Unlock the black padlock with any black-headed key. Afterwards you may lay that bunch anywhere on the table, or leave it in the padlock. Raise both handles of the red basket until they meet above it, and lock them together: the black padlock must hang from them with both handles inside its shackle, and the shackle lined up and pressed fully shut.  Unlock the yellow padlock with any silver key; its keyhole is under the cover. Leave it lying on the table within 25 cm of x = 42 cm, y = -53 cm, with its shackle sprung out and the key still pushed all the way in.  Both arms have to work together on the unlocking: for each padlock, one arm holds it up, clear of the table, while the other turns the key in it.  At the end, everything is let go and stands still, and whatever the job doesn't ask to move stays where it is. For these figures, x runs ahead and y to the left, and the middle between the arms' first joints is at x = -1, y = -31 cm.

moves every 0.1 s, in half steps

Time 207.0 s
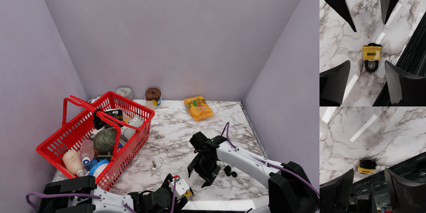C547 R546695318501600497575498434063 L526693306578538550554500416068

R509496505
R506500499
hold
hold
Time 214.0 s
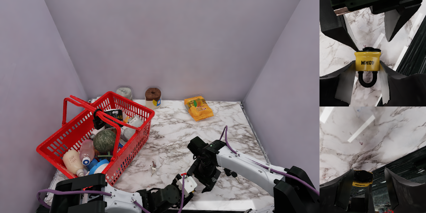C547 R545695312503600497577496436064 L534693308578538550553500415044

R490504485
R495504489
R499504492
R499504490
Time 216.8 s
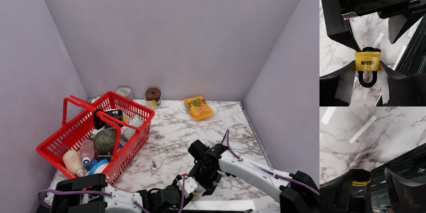C547 R545695309502600499576497434064 L534693307579538548552500415044

R525500493
R529502491 L496502504
R534502484 L494502505
R540504480 L494504503
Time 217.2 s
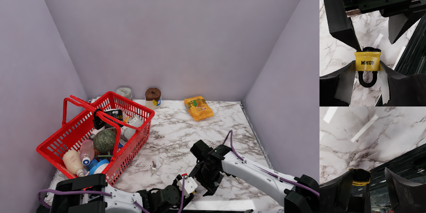C547 R546695309499600500575500434064 L535693307580537548552499415044

R547504473495498494500 L492506505
R551504466493498493500 L492506505
R550504464491498491500 L491506507500496504490
R542506465489498491500 L491506509502494504490
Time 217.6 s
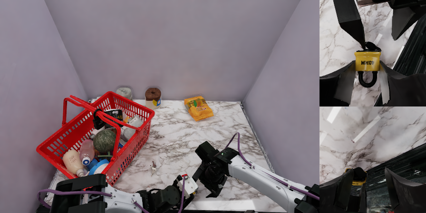C547 R549694306498600501576503435065 L535693306579538548552499414044

R538508466489498489500 L491504509502496504490
R534508476493500491500 L496502502
R531506487499502492500 L503500494
R532506484499502492500 L503500492
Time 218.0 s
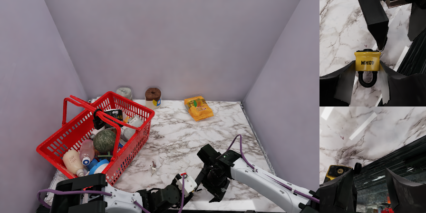C547 R551694303498600498577501436065 L534693308577538551554501416044

R534506482497502492500 L503500494
R531506487497502490500 L503500494
R529506491497504490500 L501500494
R527508493497504488500 L502500496
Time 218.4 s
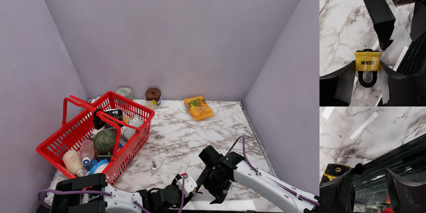C547 R552694301497600499577502436065 L534693308578538550554500416044

R528508495497502488500 L502500496
R528508495497504488500 L502500496
R528508495497504488500
R528508495497502488500
R526508497497502488500
R526506497499500488500
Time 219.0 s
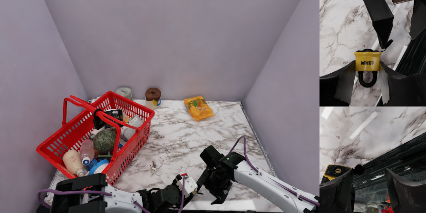C547 R554695300499600497576499435065 L534693307578538549552501415044

R520506496499500490500
R500502504
R484498516507500505500
R480498518507500509500
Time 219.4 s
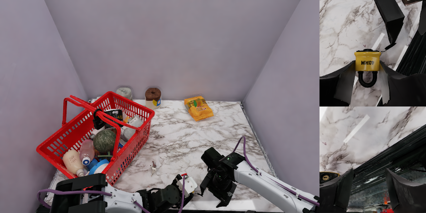C547 R558696298505600494576492435065 L534693307578538549553501415044

R480498518507500509500
R482496516507502509500
R483496512505500508500
R487496507503500506500
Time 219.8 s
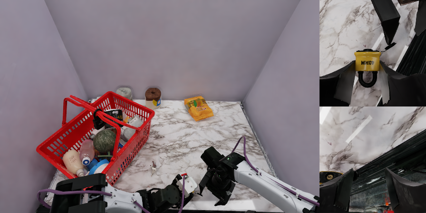C547 R556696300503600497576495435065 L534693308578538549553501415044

R490496505
R492496503
R494496503
R496496502
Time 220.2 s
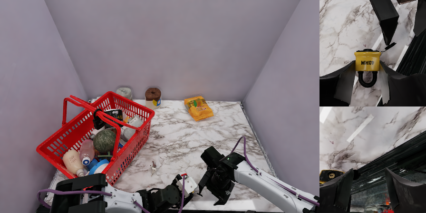C547 R556696300502600497576497435065 L534693308578538549553501415044

R498496502
hold
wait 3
R509488505
R516474514
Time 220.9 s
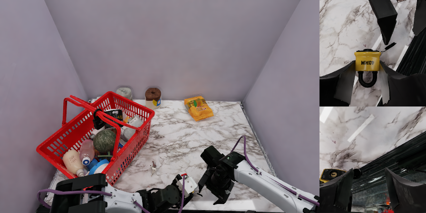C547 R555694301501600498576498435065 L534693308578538549553501415044

R522460522
R529456523
R518466538494496501492
R504478554492490503492
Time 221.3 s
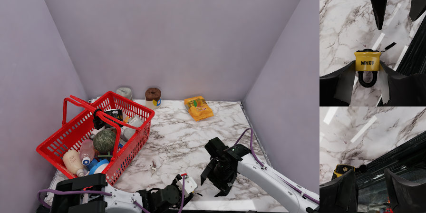C547 R557688308500600499575499434060 L534693308578538549553501415044

R492488559492488505494
R479496563495486509495
R467498566499488510495
R465498566501490510500
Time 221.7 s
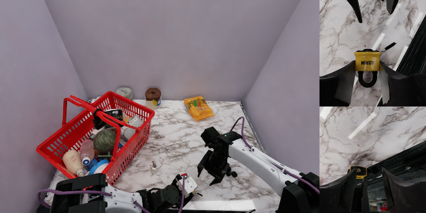C547 R553687318498600495578499437052 L534693308578538549553501415044

R453504568503490512500
R445510564503490512500
R446510556503492510500
R433514552503492510492
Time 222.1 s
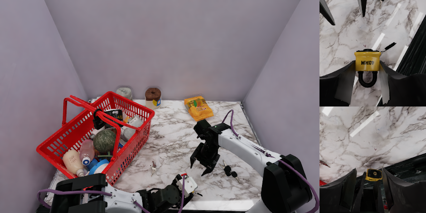C547 R546689327495600495580501440051 L534693308578538549553501415044

R426516544503492510492
R428516540503494510494
R421520535503496510495
R419522531503498510500
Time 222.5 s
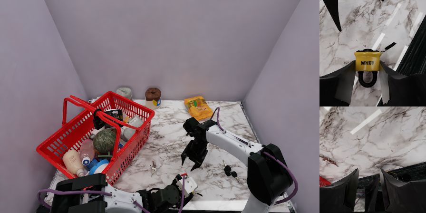C547 R535692333492600495583504444042 L534693308578538549553501415044

R422520527503500508500
R418522521501500508500
R415522517501500508500
R421522513501502508500
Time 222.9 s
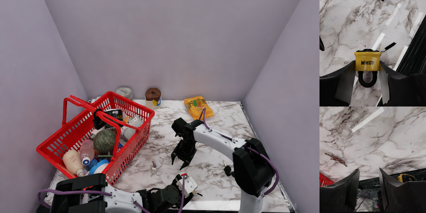C547 R523695335490599494584505446040 L534693308578538549553501415044

R416524505501500508492
R420524501501502508492
R424520500501502508494
R444514500501502508500
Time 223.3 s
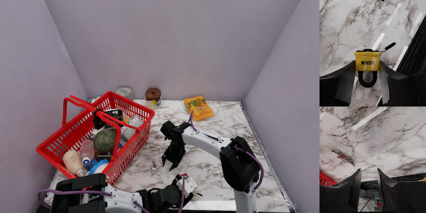C547 R511699334488599494585507447033 L534693308578538549553501415044

R454512501501504506500
R462510500501504506500
R462510500
R463512496
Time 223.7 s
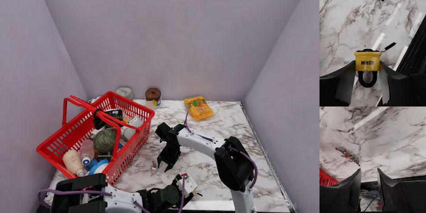C547 R506701334487599493584508447033 L534693308578538549553501415044

R470508497
R474506499
R476506501500502504500
R476506501
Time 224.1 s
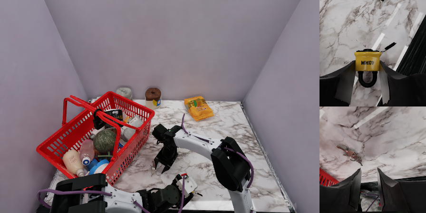C547 R503702333486599493584508447033 L534693308578538549553501415044

R476508501
R478506500
R484504502
R488502503
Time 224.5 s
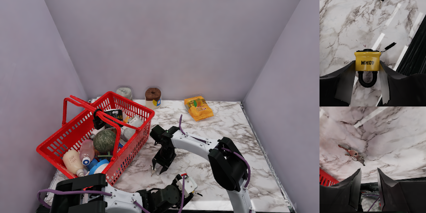C547 R500703332486599493584508447033 L534693308578538549553501415044

R492500503
R494500503
R494500503
R494500503
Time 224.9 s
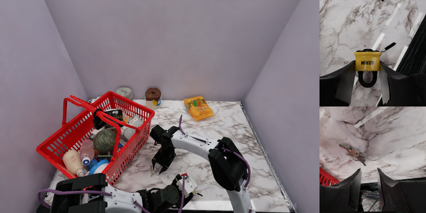C547 R500703332486599493584509447033 L534693307578538549553501415044

R496500502
hold
hold
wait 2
R492510503498492500500
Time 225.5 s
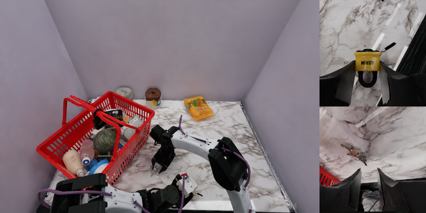C547 R499703333485599494584510446033 L534693307578538549553501415044

R485516508498486498500
R481522510498482496500
R485522506497480494500
R494516497497480494500
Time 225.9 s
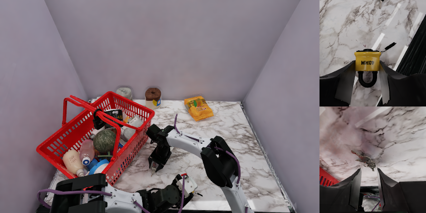C547 R495707336485599493586510451033 L534693307578538549553501415044

R501508492497484494500
R507506491498488496500
R509506491498490496500
R509510493498492496500
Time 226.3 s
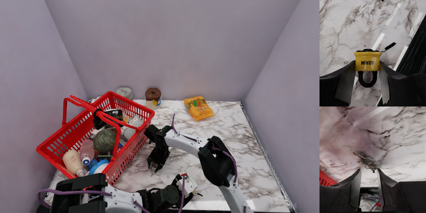C547 R494708336485599492588509454033 L534693307578538549553501415044

R507514493498494496500
R507514493498494496500
R506514495498494498500
R506508495
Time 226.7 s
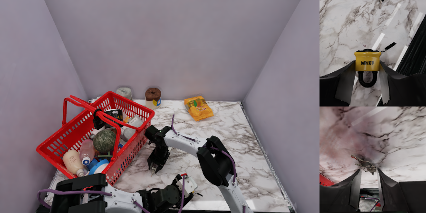C547 R494709335486599491589508454032 L534693307578538549553501415044

R506508495
R506508495
R508508495
R508508495
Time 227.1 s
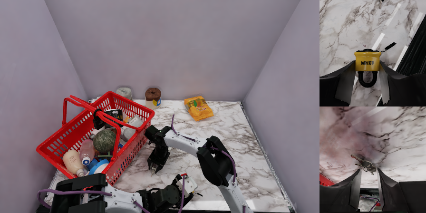C547 R494709335486599491589508455032 L534693307578538549553501415044

R508508495
R508508497
R506508497
R506508497
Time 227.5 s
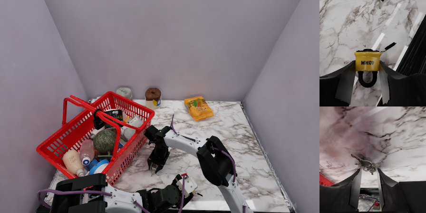C547 R494709335486599491590509457032 L534693307578538549553501415044

R506508497
R506508497
R506508497
R504508498
R504508498
R504506498
R504506498
R504506498
R504506498
R504506498
R506508495
R506510495
R508512495
R510514495
R509514493
R511514493
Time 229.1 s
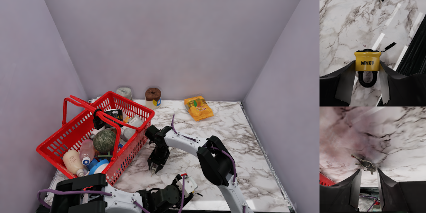C547 R494709335485598490589509456032 L534693307578538549553501415044

R511514493
R511514493
R511514493
R511514493
R511514493
R511514493
R511514493
R511514493
R511514493
R511514493
R511514493
R509510491501500494500
R507506489501500494500
R507506489501500494475
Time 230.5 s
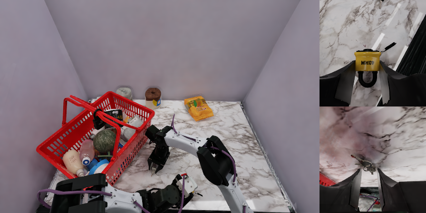C547 R495709335485598489589509456029 L534693307578538549553501415044

R507506491501500494475
R503506494502500496482
R502504498504500496491
R502504498504500496491
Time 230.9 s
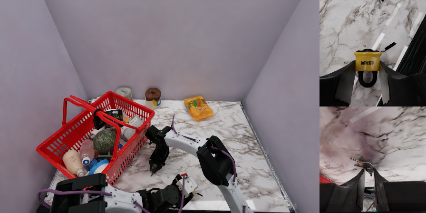C547 R495709335485598489589509456017 L534693307578538549553501415044

R502504498504500496491
R502504498
R502504498
R502504498
R502504498
R504504498
R502504498
R504504498
R504504498
R504504498
R504504498
R504504498
R504504498
R504504498
R504500498
R506496495
R508490495
R508484495
R513476493
R519468488
R525458485
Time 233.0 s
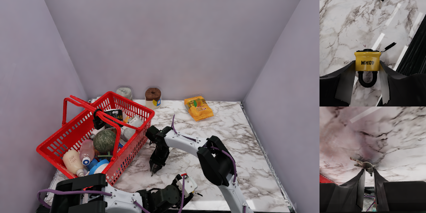C547 R495709334485598489589508456017 L534693307578538549553501415044

R528450483
R521450490
R515452494
R510452499
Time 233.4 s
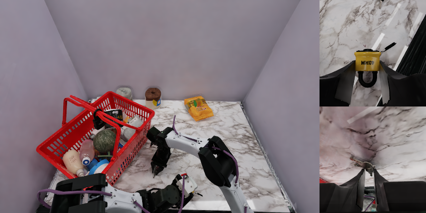C547 R498709332488599488590506456017 L534693307578538549553501415044

R508452499506500503490
R506452499506500503490
R506452499506500503490
R500454504507500505490
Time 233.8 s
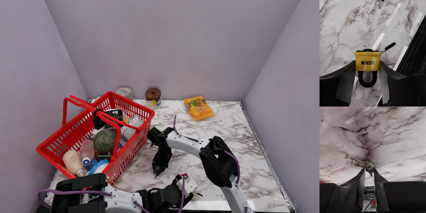C547 R500708331490599488590503456017 L534693307578538549553501415044

R493456507507500507490
R489466507505500508490
R490482505503500506490
R490496505
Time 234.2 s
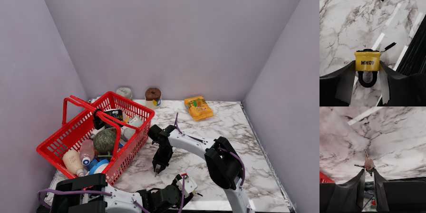C547 R500703332489599490590506456017 L534693307578538549553501415044

R490500505
R490500505
R490500505
R492502505
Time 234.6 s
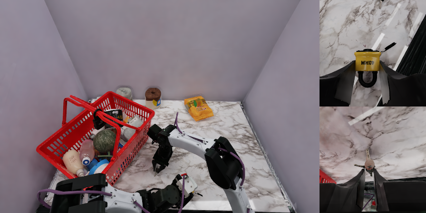C547 R499702332488599491590507456017 L534693307578538549553501415044

R494504503
R498508500
R498508500
R498508500
R500508498
R500508498
R500508500
R502508498
R502508500
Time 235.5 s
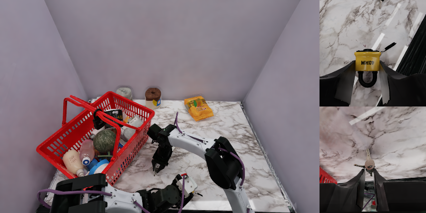C547 R499702332487599491590508456017 L534693307578538549553501415044

R502506498
R502504500
hold
hold
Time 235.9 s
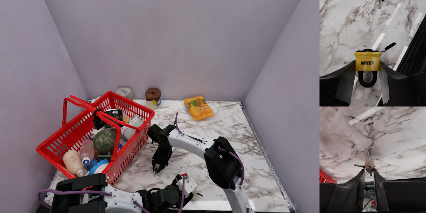C547 R499703332487599491590507456017 L534693307578538549553501415044

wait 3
R505510493498500496490
R511518489495498490490
R516526482494498487490
R520530478492496483490
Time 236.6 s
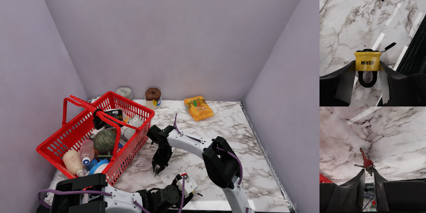C547 R499705331489599489590505456017 L534693307578538549553501415044

R518520480494496487490
R516512482497498488490
R514508484499498490490
R514510484499498492490
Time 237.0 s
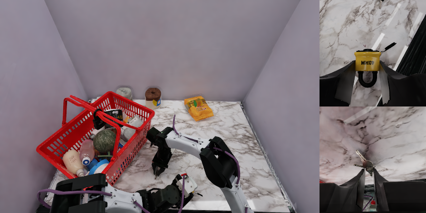C547 R499707330492599487590502457017 L534693307578538549553501415044

R514512482499500492490
R514514480499500492490
R514516480499500492490
R510512485499500494514
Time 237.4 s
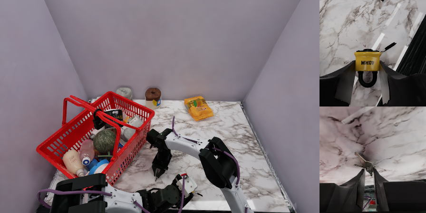C547 R500709328493599486591500458017 L534693307578538549553501415044

R511508489
R511506491
R511506491501502494492
R511504491501502494490
